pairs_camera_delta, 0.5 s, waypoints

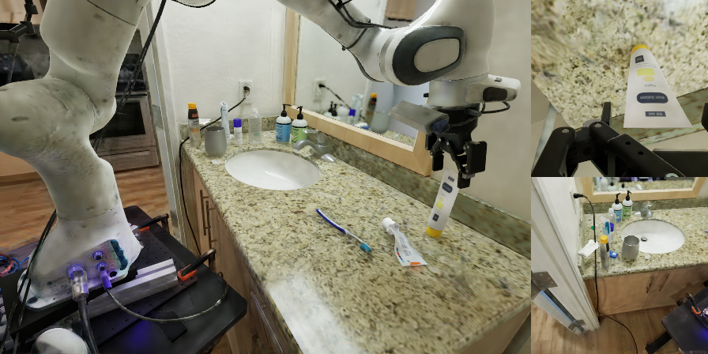R 402 2 571, 23 88 42, -2 -43 90, 84. Camera 392, 2 -90 -43

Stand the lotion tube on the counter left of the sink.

position x=+8 y=+4 z=+2 rotation rx=-0.1 ry=+0.2 rz=-0.6 grip=-66
